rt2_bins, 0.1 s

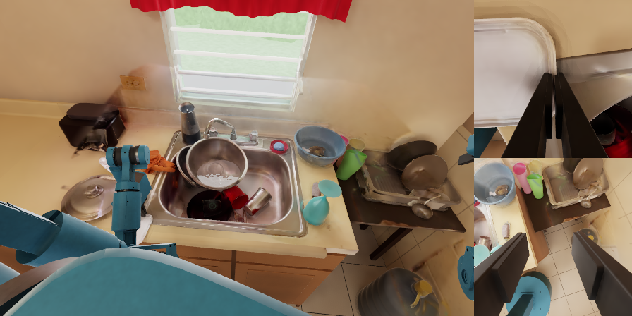R 626 -378 391, 51 5 -86, 0 -100 -6, 40. L 352 498 17, 1 0 -100, 98 18 1, 2. Base. Head 22 45. Camera 57 24 765, 67 25 -70, 37 -93 3

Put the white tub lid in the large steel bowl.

0 128 128 128 128 128 128 117 130 128 134 128 128 128 255 128 128 128 128 128
